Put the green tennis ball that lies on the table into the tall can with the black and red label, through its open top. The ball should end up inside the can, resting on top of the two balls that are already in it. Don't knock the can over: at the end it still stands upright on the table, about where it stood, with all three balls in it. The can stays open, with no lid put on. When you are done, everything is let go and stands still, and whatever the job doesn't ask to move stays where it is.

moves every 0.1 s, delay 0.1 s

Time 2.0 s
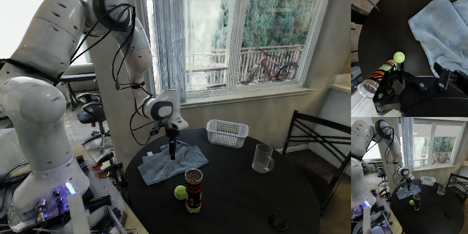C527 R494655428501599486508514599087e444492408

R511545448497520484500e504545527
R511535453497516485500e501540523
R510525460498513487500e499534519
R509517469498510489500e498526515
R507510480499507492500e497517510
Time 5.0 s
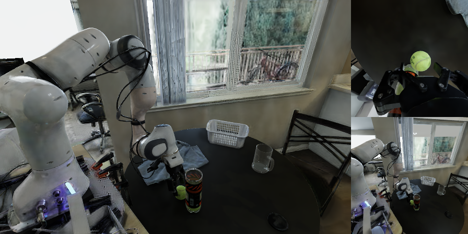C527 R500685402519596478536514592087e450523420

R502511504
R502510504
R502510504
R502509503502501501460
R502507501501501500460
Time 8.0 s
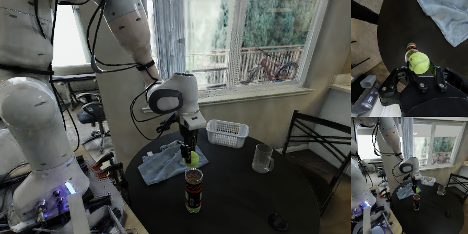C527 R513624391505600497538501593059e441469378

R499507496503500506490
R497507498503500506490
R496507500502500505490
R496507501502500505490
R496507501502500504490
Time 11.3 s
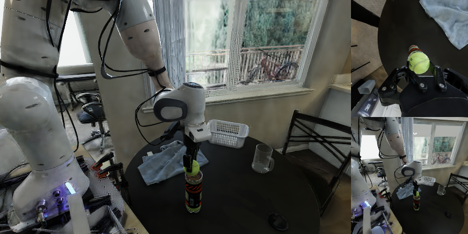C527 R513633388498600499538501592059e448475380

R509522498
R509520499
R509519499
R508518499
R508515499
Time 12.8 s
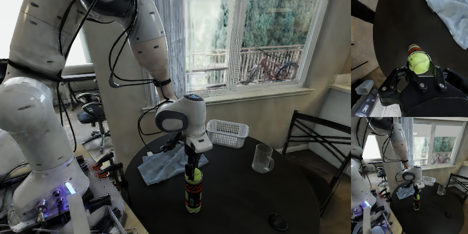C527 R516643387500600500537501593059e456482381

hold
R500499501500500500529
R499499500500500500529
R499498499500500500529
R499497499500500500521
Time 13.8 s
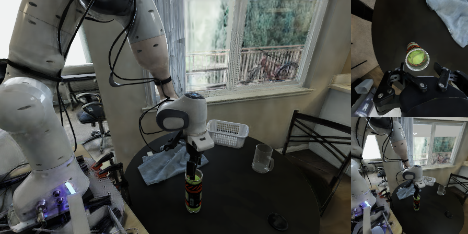C527 R518640388502600500537499593087e455480381

R487439500
R483450500500501503500
R481461498499501503500
R481475497499501504500
R482485497498502504500
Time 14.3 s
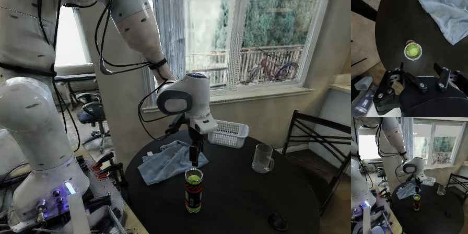C527 R520623388503600502536498593087e445471377

R483491497498502503500
R485494497498502503500
R485494497498501503500
R486494497498501503500
R488494498
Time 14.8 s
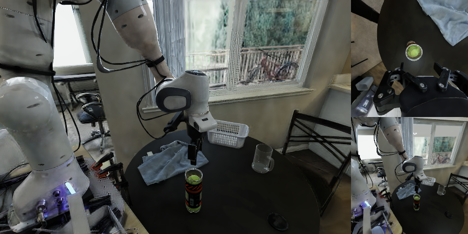C527 R518622388501600501536499593087e443469376

R492494499
R496496500
R499498500
hold
R501502499
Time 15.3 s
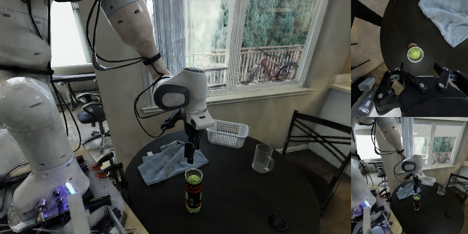C527 R516620388499600500537500593087e440468374

R501502500
R501502500
R502502500
R502502500
R502502500
R502502500
R502502500
R502502500
R502502500
R502502500
R502502500
R502501500
R502500500
R502500501
hold
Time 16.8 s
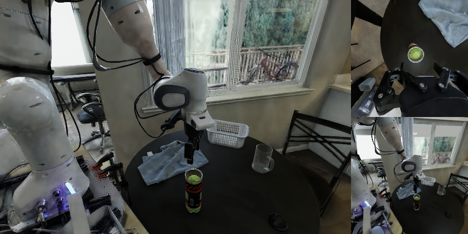C527 R515620387499600500537501593087e440468375

hold
hold
hold
hold
hold
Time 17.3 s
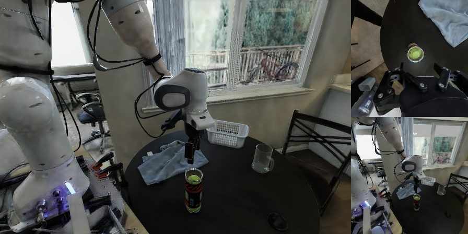C527 R516620387499600500537501593087e441468375

done
